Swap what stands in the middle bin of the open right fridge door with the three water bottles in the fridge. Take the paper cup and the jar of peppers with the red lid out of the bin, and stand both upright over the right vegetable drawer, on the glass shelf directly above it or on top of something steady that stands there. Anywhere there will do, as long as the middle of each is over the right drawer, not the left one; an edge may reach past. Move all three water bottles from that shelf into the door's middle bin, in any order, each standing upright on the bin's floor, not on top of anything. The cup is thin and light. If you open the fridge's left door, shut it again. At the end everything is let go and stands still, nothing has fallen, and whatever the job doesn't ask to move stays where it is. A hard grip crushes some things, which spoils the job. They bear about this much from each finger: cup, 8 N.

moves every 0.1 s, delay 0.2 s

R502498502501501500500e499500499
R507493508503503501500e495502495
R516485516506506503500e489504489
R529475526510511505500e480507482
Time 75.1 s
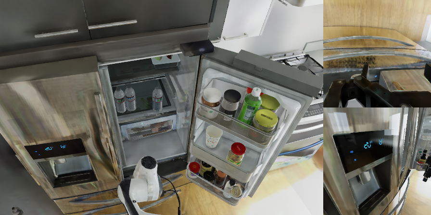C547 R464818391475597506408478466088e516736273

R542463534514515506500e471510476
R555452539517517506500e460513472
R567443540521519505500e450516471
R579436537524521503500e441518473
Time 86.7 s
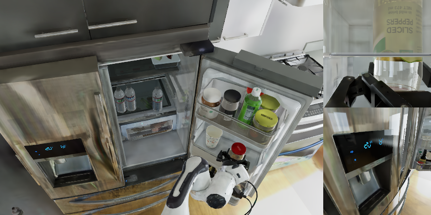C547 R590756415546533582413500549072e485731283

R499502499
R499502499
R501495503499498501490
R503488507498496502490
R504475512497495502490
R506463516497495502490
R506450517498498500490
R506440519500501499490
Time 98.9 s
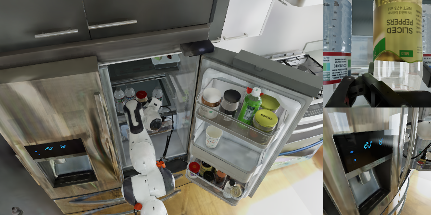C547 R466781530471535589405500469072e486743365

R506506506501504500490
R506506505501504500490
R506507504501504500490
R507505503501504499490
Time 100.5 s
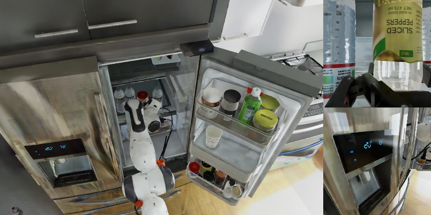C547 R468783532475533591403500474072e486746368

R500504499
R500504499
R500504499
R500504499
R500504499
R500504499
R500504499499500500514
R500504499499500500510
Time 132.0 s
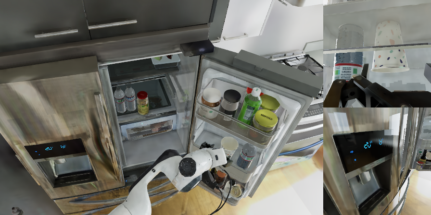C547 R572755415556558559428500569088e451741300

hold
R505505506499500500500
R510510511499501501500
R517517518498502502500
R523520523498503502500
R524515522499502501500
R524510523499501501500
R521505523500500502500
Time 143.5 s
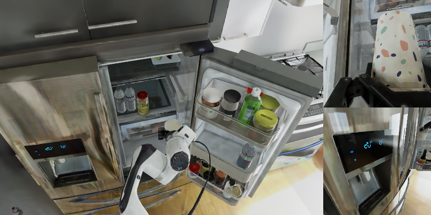C547 R511739438495553585400499495078e470738279

R481521540501490499500
R482520542502491499500
R483520545502493499500
R484521546501494499500
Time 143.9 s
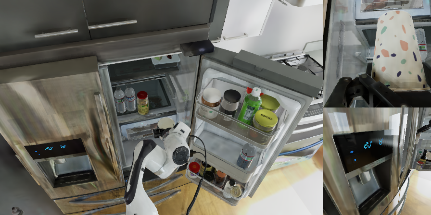C547 R503746447484553583402499482078e478733284

R486522547501495499500
R488521547501495499500
R489521547501496499500
R490521548501496499500
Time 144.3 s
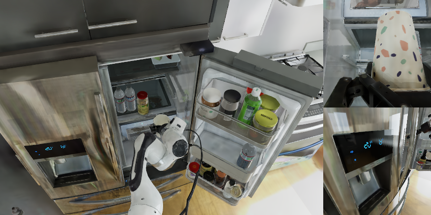C547 R497753458477553581404499474078e484728293

R491521549502497499500
R492521549502497499500
R493520550
R494520550501499500500
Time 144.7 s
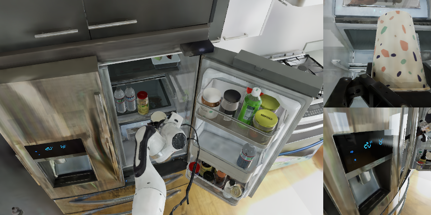C547 R494760469473554580405499469078e488725304

R494518551
R495517552502500500500
R497516553
R498516553501501499500
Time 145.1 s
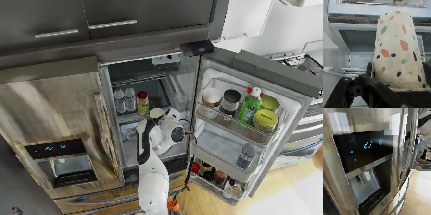C547 R491768483470554579406498465078e494724319

R499515554
R500514554501502498500
R501513555501504499500
R501512556501505500500
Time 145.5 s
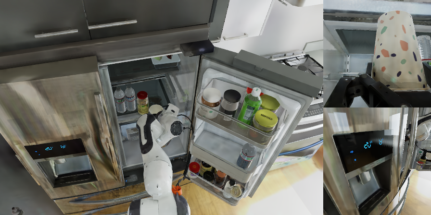C547 R490774496469555578407499464078e498726333

R502510556501506500500
R503508556501507500500
R505506557501508501500
R507505557501508501500
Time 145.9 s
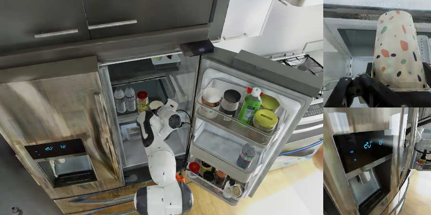C547 R490779510472556578406500466078e502731346

R508503557502509501500
R509502557502510500500
R506499544502508500500
R505498540502507500500
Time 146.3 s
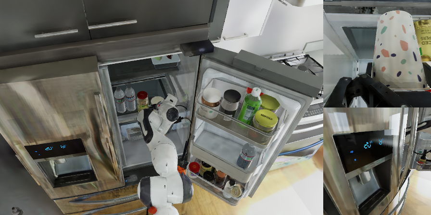C547 R492784523477558579404500472078e503738359

R506498536502507501500
R506496529502506501500
R504501522501505501500
R503505517501504500500
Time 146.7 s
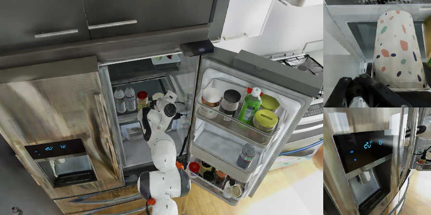C547 R494786533482557580403500477078e502744367

R502502512
R501503508
R501502506
R501502505
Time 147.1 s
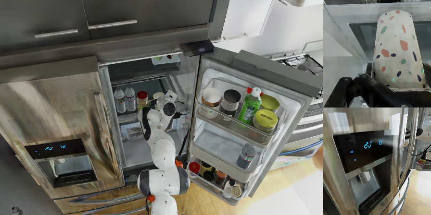C547 R495789537484558580402500480078e502748372

R501500504502502501500
R501500504502502500500
R501500504503502500500
R501501504503502500500
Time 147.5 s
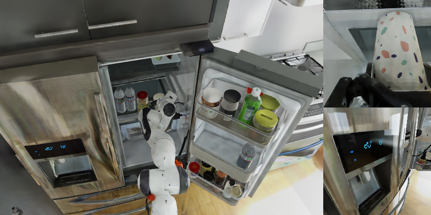C547 R495792538484558580402500480078e502749373

R500501503503502500500
R500500502503502500500
R499497502503501500500
R499495501
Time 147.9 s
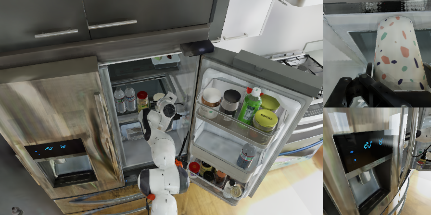C547 R495794538484558580402500480078e502750373

R499494501
R500494500
R501494500
R501496500
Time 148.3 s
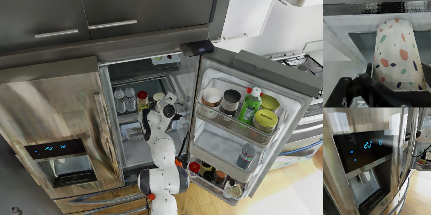C547 R495794539484558580402500481078e502750374

R502498499
R502500498
R502501498
R500501498
